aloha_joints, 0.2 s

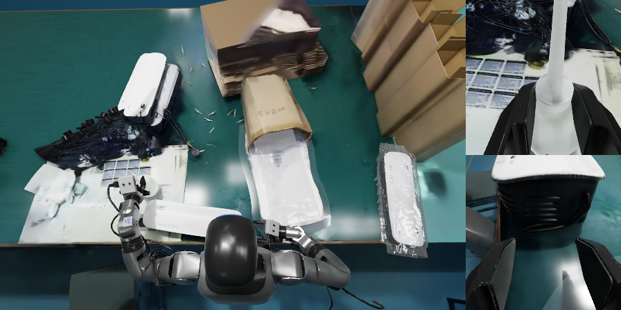R joints 1 -59 40 -8 27 -28 39, 129 -70 37, 14 93 -34, 99 -16 -1, 49. L joints -4 58 41 -11 -55 58 -1, 305 365 155, 88 12 -45, 14 -99 1, 26. Camera 7 -2 1007, 42 1 -91, -1 -100 -1
[-0.072, 1.021, 0.714, -0.200, -0.956, 1.006, -0.021, 0.32, 0.013, -1.034, 0.701, -0.134, 0.472, -0.491, 0.683, 0.60]

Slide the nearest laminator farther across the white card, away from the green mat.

[-0.069, 1.017, 0.719, -0.202, -0.957, 1.002, -0.023, 0.00, 0.013, -1.035, 0.703, -0.133, 0.473, -0.489, 0.687, 0.60]
